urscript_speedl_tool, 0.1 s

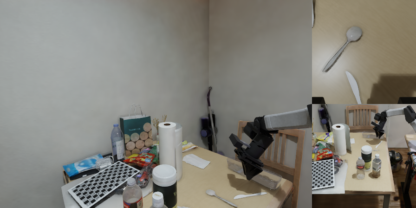R 389 422 616, -48 86 14, 24 -3 97, 30. Camera 518, -1 14 99, 100 4 0

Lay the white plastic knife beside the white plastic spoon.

speedl(in_tool([-0.080, 0.038, -0.049, 0.17, -0.32, -0.44]), a=5)
rq_move(153)
